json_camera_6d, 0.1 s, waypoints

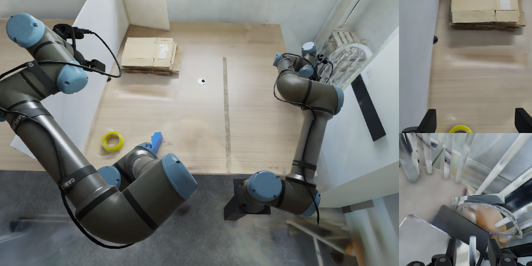R 766 -346 1389, 52 43 74, 35 68 -64, 38. L -413 -233 787, -1 0 100, 100 3 1, 87. Camera 1006, 1 -47 -88
{"right": {"position": [0.766, -0.346, 1.389], "rotation": [0.780, -0.594, -0.199, 0.353, 0.679, -0.643], "gripper": 0.038}, "left": {"position": [-0.413, -0.233, 0.787], "rotation": [0.029, -1.000, 0.005, 1.000, 0.029, 0.010], "gripper": 0.087}}

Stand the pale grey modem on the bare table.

{"right": {"position": [0.766, -0.341, 1.393], "rotation": [0.778, -0.598, -0.192, 0.361, 0.675, -0.644], "gripper": 0.038}, "left": {"position": [-0.413, -0.233, 0.787], "rotation": [0.029, -1.000, 0.005, 1.000, 0.029, 0.010], "gripper": 0.087}}
